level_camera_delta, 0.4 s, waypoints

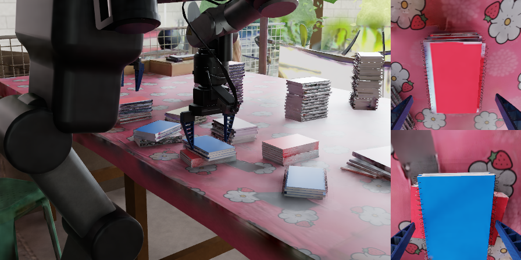R 35 357 1129, 1 100 0, -85 0 -53, 100. L -230 288 1554, -2 100 -1, -60 -1 80, 100. Camera 411, 0 28 96, 100 0 0

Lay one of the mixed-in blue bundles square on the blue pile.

R499510499500500501461 L526442497501501498501
